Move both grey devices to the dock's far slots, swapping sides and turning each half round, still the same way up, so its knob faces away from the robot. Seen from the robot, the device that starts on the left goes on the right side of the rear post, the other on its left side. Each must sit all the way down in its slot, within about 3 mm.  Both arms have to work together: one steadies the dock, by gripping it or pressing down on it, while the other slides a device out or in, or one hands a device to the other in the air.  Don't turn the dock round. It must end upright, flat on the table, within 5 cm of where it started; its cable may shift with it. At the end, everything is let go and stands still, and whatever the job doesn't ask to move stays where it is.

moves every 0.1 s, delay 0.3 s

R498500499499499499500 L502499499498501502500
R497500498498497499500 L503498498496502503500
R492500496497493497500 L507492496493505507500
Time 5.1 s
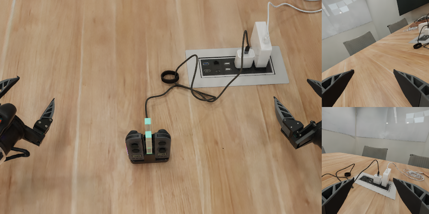C558 R567667362453509588587490547083e555659238 L436675371535521591584537460082e388611257

R490501495495491495500 L509490494490507510500
R485500493494490494460 L514483493490508511500
R482498491494489494460 L516481491489508512500
R477500489494488495460 L522479489488509512460
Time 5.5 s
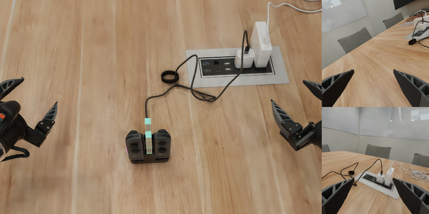C558 R564668361448514584584490553083e557658238 L438675370537532587579539452082e387608256

R475501489494488494460 L526477488489509512460
R472503489495489494462 L530478487490509512472
R470504489495489495478 L532480486490509511492
R479504492496493497500 L525485492494506506500
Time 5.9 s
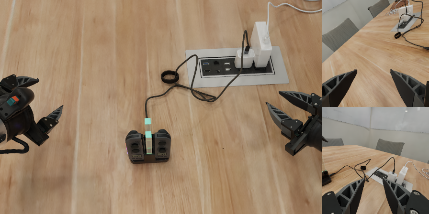C558 R556668357437525573573489567031e562658239 L446671365539555574565540436060e385601256

R480506492496493496500e512497498 L526488491494506507500
R473511490495490495500e515497499 L528493484489508511500
R481510492496493496500 L526491490493507506500
R482512494496493496500 L525493492494506506500
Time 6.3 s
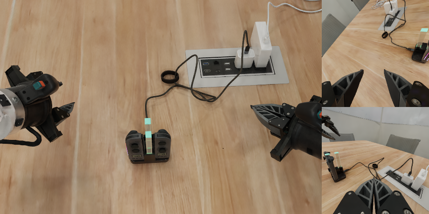C558 R545669353430533563563490577000e564657239 L455665360537569562553539425042e386598260

R475516494495491495500 L527499485490507510500
R479512496496493497500 L526496490493507507500
R480512497496493497500e510496507 L525497491493507507500
R475518496495491496500e512494512 L526501486490507511500
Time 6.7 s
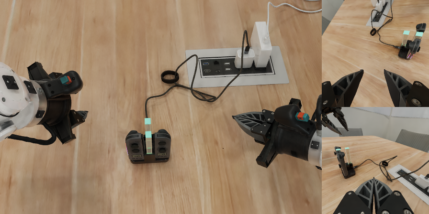C558 R536674350425541552554491584000e568656239 L464664354532581548542533415042e390596267

R482514498496493496500 L525498490494506508500e522481525
R483513500496493496500 L524497491493507507500e525476525
R481515500496492496500 L520499490491507510500
R483511501497493497500 L520497493494506508500
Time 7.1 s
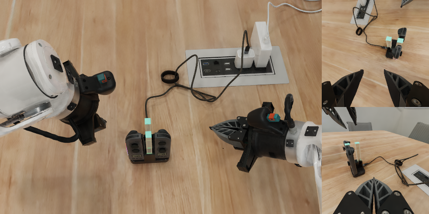C558 R526680347422548541543494590000e570655243 L474664349526590535530526408042e398592278

R487509502497494497500e507494515 L516500494494506507500
R488510501497494497500e509493514 L512502494492505508500e531473517
R492510501497495497500 L512501495493505508500e533471516
R494506501498497498500 L509499498496505506500
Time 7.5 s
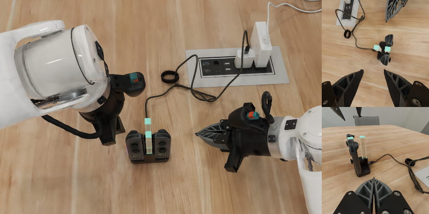C558 R519686347421553530534497594000e570654249 L481664345519596522520518404042e407584287

R494505501 L507501498496504505500
R494506500500498499500 L506502497495504506500
R494506500e505497504 L506502497495504506500e530479508
R494505501e506496505 L506502498496504506500e531478506
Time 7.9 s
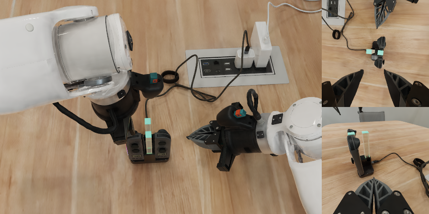C558 R516689347421557524528499596000e572652253 L485665343511599512513510401042e418576292

R499504500499499499500 L502500501498503505500
R498504500 L504500499497503504500
R497503501 L504502498496503504500
R498503500 L503501500498502503500e517491502
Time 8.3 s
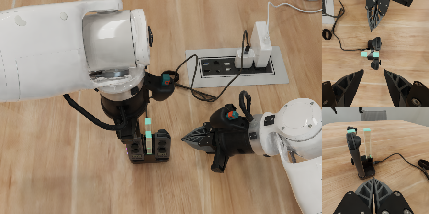C558 R513691347421557522527499596000e572651254 L487666341504600505507504400042e427570295

Le509492500
L499499502
hold
hold
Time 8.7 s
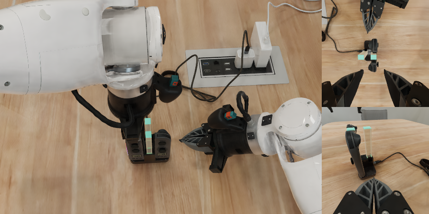C558 R513692347421557521526500597000e572651255 L488667341501600500504500400042e433568296

hold
R498501501 L500501500
R497502502 L500503500
R495502502 L500505500
R494502503 L500507500e507496500
R494501503 L500506500e508493500
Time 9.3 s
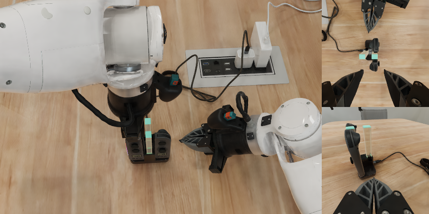C558 R512692347421558521526500597000e572651255 L488666341500600501504501400042e434567296

R494501503 L498504501
R493502502 L499504501
R493502502 L500505500
R493501501 L500506500
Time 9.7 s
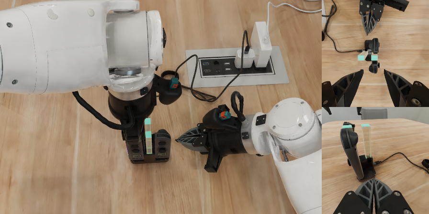C558 R510693348421558521526500597000e571651256 L488669341500600500504500400042e436567296

R493501501 L500507500e508496500
R494502501 L500506500e509494500
R494502501 L498505501
R493502501 L499505500
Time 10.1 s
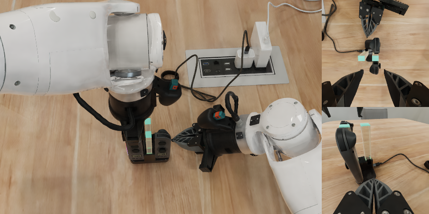C558 R508694348421558521526500597000e569651257 L488671341501600500504500400042e437567296

R493501500 L500505499
R493502500 L500506499
R493502500 L500507500e507498500
R494502500 L500506499e508496500
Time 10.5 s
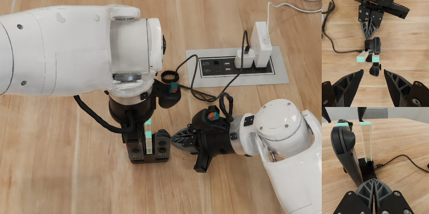C558 R505695349421558521526500597000e568651257 L488673342500600501504501400042e439566297

R496501500 L499504500
R497502500 L500503501
R498502500 L500502500
R499502500
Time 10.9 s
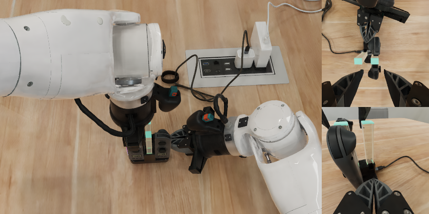C558 R503696349421558521526500597000e567652257 L488675341500600500504500400042e440566297

R499502500
R499502500
R500503500 Le505495499
R500504500 Le506495499
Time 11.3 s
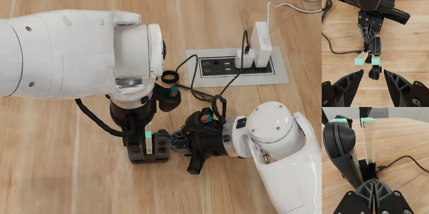C558 R503697348421558521526500597000e566652257 L488675342500600501504501400042e441566297

R500504500
R500500500
hold
hold
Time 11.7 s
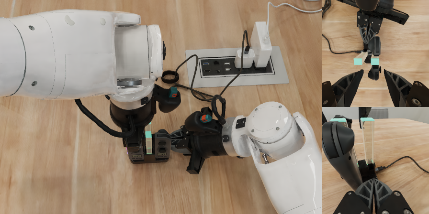C558 R502697349421557522526499597000e566652258 L488676341500600500504500400042e442565297

hold
R500501500 L500500500500500500460
R500502500 L500500500500500500460
R500502500 L500500500500500500471
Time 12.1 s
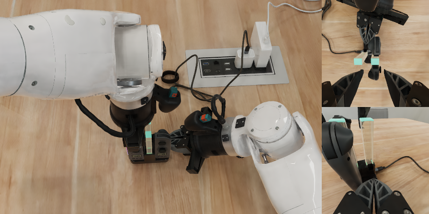C558 R502697349421557522526500597000e566652258 L488676341500600500504500400042e442565297

L500500500500500500480
L500498500500500500480
L500497500500500500480
L500493500
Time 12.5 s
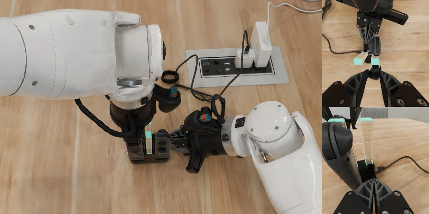C558 R502697349421557522526500597000e566652258 L488675341500600501504501400020e442565297

L500490500
L500492500
L500493500e504492497
L500492500e504491497
L499491501
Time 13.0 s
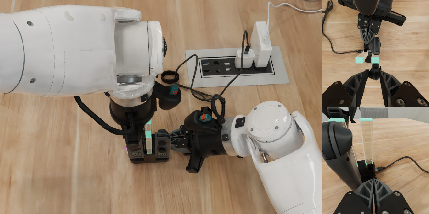C558 R502697349421557522526500597000e566652258 L488673341500600501504501400020e442563296

L500494500
L500496500
L500496500
L500497500
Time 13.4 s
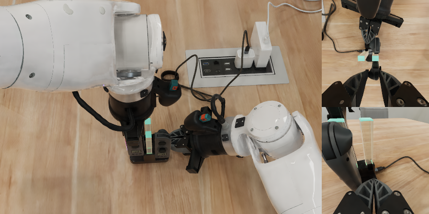C558 R502697349421557522526500597000e566652258 L488670342500600501504501400020e443561295

hold
hold
hold
hold
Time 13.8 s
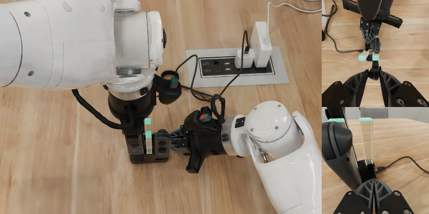C558 R502697349421557522526500597000e566652258 L488669342500600501504501400020e443560295

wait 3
R501499499 L497498500500501500490
R502496499 L495497500
R504489499 L488494500500507500490
R507482501 L482491500500513500490
R509475502501499499500 L474487501501516500490
R510471502501499496500 L470484501501518500490
